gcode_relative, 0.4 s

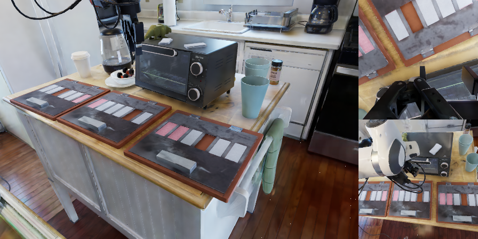R 564 -27 217, 1 -2 -100, 45 89 -2, 54. Camera 1 -567 410, 71 47 -52, 54 -84 -3

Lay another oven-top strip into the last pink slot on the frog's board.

G91 G1 X13.2 Y-38.7 Z17.3 A-0.3 B0.0 C-3.7 S53.4
